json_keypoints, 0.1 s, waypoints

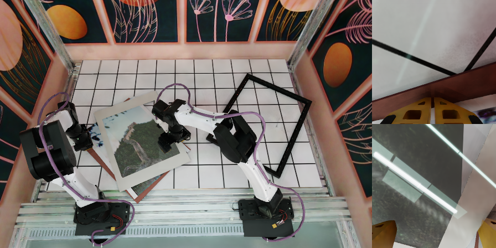R 269 39 17, -8 8 -99, 63 -77 -12, 73. L 274 407 15, 4 -1 -100, 90 43 3, 0. Camera -165 1 948, 50 -1 -87, -2 -100 0
{"right": {"points": [279.6, 29.3, 135.9, 240.1, 74.8, 22.2, 298.7, 3.3, 11.3]}, "left": {"points": [269.3, 407.6, 135.0, 283.1, 410.9, 15.4, 265.0, 402.3, 14.8]}}

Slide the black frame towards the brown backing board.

{"right": {"points": [249.0, 48.7, 136.8, 209.1, 107.0, 29.4, 260.1, 32.5, 9.7]}, "left": {"points": [260.2, 411.6, 132.1, 271.1, 413.8, 12.2, 253.0, 405.4, 12.0]}}
